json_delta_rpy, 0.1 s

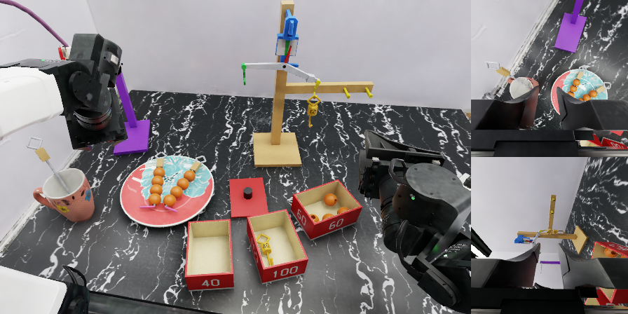R 327 -154 198, 99 -12 -1, -3 -9 -100, 42. L 313 366 167, 54 49 -68, 58 -81 -12, 41. Camera -106 12 552, 72 13 -68, 16 -99 -2

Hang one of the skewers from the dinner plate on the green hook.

{"left": {"position": {"x": 10.1, "y": -15.5, "z": -6.6}, "rotation": {"roll": -1.7, "pitch": 3.7, "yaw": -4.5}, "grip": 0.46}}
